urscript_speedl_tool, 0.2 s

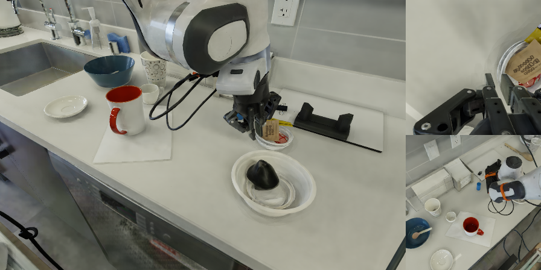R 124 349 437, 23 97 9, 89 -25 39, 16. Camera 396, 0 63 78, 100 0 0

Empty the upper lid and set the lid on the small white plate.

speedl(in_tool([0.000, 0.000, 0.019, 0.00, 0.00, 0.00]), a=5)
rq_move(206)
